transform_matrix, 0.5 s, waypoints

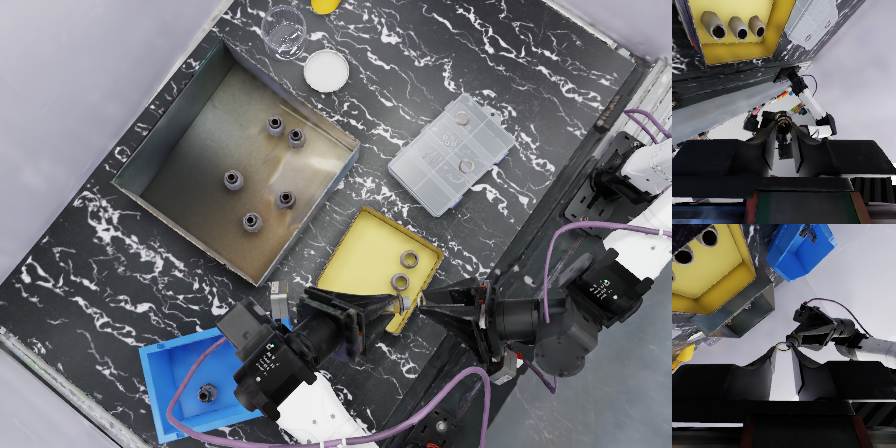R 161 89 219, 70 56 -45, -21 76 62, 27. L 217 132 231, -18 -74 -64, 53 -63 58, 25. Camera 274 166 1027, 8 -11 -99, -80 -59 0
right matrix: -0.686 -0.215 0.695 0.161 0.332 0.757 0.562 0.089 -0.647 0.616 -0.448 0.219; gripper: 0.027
left matrix: 0.831 0.526 -0.181 0.217 0.234 -0.626 -0.744 0.132 -0.504 0.576 -0.644 0.231; gripper: 0.025

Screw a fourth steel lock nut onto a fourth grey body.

right matrix: -0.676 -0.213 0.706 0.163 0.396 0.703 0.591 0.092 -0.622 0.679 -0.390 0.243; gripper: 0.000
left matrix: 0.826 0.533 -0.185 0.216 0.226 -0.613 -0.757 0.130 -0.517 0.583 -0.627 0.235; gripper: 0.000
